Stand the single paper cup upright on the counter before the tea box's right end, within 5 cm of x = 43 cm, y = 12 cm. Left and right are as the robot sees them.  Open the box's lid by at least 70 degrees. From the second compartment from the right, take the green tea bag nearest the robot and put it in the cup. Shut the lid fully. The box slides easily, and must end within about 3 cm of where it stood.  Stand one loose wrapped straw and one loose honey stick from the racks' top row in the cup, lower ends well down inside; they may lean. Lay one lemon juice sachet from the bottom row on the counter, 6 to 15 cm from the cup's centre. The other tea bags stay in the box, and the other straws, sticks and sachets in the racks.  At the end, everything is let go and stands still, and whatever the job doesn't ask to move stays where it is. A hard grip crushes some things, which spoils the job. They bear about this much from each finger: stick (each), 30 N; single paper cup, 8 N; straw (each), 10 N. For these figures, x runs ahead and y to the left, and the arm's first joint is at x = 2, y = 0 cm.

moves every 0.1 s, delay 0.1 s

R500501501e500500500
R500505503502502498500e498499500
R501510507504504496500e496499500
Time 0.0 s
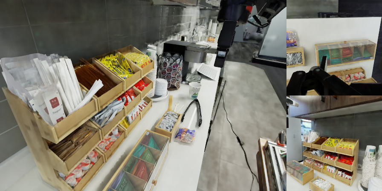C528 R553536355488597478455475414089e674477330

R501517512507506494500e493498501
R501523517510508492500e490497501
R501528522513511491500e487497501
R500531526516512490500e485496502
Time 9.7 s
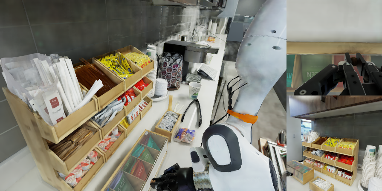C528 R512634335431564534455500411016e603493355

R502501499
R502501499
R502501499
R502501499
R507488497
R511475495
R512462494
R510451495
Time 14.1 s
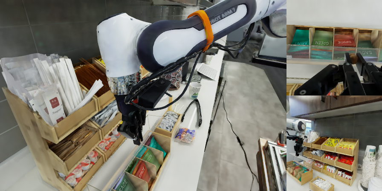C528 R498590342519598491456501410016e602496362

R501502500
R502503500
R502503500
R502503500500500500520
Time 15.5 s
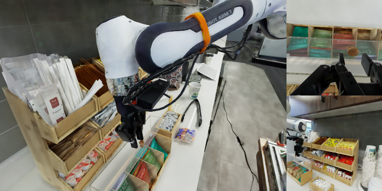C528 R498591341520598490456500410036e601497363

R502499502
R502501501
R503502501
R503502501
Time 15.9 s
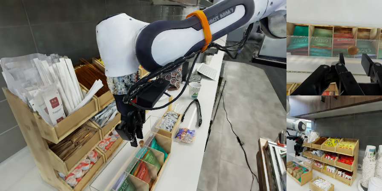C528 R498591341519598491456500410036e601497362

R502502501
hold
hold
hold
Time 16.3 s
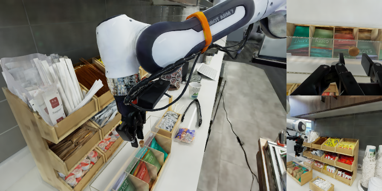C528 R498591342519598491456501410036e601497362

hold
R512491497502496503514
R524483493505492506514
R531487493509487509511
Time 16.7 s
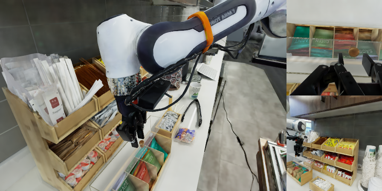C528 R499591341519598493457501410044e603495361

R536494495512482511500
R538504499514479512500
R539510501514478512500
R538513504514477512500
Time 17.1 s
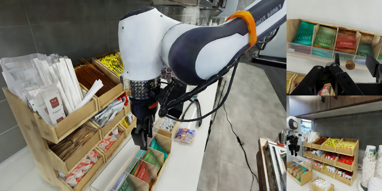C528 R506589338508600505471507405050e614486354

R535512505515477512500
R531511507516477512500
R527510507516477511500
R523510507516476510516
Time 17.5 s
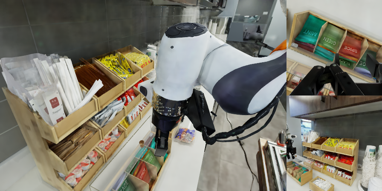C528 R515594338493598519490518402050e626479344

R519510507516476509516
R515511506516475508513
R512512506516475508500
R508512505515475507500
